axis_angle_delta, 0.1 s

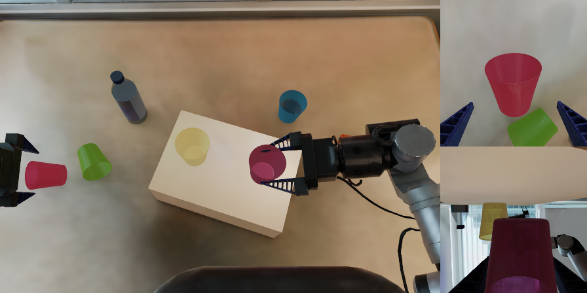R 362 -97 200, 1 94 -33, -100 1 -2, 71. L 393 479 89, 21 -4 -98, 98 0 21, 103. Camera 147 3 850, 38 -1 -93, -2 -100 0

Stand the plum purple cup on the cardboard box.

right position: 0.0 0.0 -0.9; rotation: -0.87 -0.15 0.48 0.3; gripper: 3.0
left position: 0.2 -0.1 -1.5; rotation: 0.72 0.69 0.06 0.4
